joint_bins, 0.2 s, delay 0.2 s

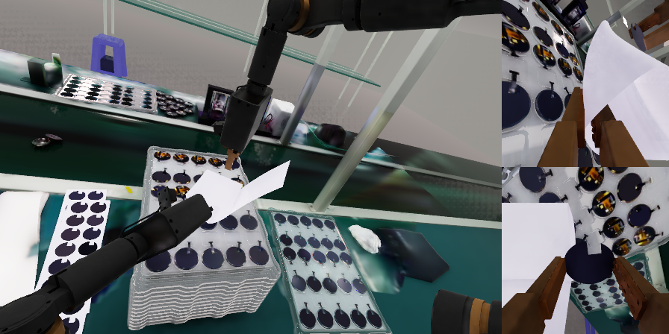R joints 78 83 96 69 -9 72 -35, 566 -316 307, -2 2 -100, 62 -79 -3, 35. L joints -5 105 -5 -84 -8 37 -116, 527 -232 235, 41 -89 -21, -42 -39 82, 3. Base. Head -40 41. Camera 261 -26 577, 55 -64 -54, -57 -76 31

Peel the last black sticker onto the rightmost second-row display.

114 121 124 124 125 116 117 112 128 128 128 128 128 128 128 0 128 128 128 128 128
